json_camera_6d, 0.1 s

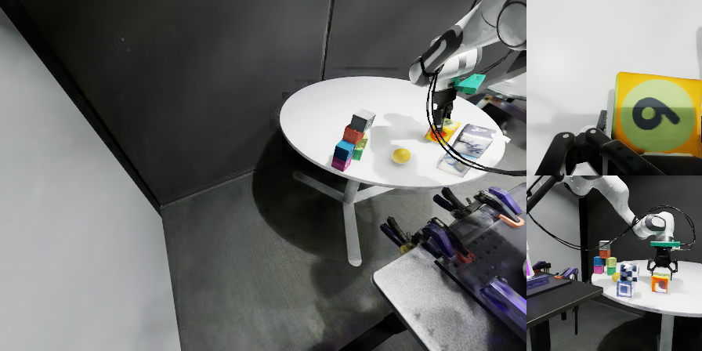R 751 -199 879, 36 83 43, -71 54 -45, 88. Camera 598, -7 -70 -71
{"arm": {"position": [0.751, -0.199, 0.879], "rotation": [0.602, 0.141, -0.786, -0.710, 0.543, -0.447], "gripper": 0.088}}

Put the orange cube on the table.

{"arm": {"position": [0.744, -0.236, 0.829], "rotation": [0.602, 0.133, -0.787, -0.713, 0.534, -0.455], "gripper": 0.088}}
